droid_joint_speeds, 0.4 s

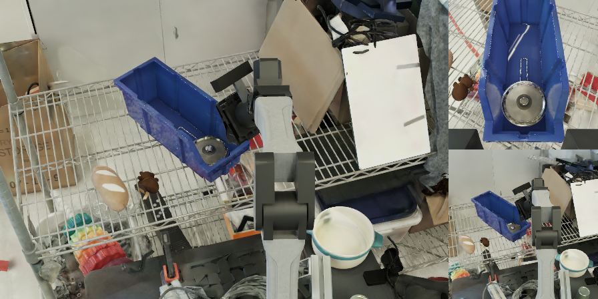R joints -12 122 108 -40 -30 -33, 521 -42 155, 60 38 -71, 52 -85 -2, 26. Camera -358 177 1116, 65 -15 -74, -22 -98 0

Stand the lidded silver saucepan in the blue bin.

[0.00, 0.01, 0.01, -0.01, 0.00, 0.00, 0.64]
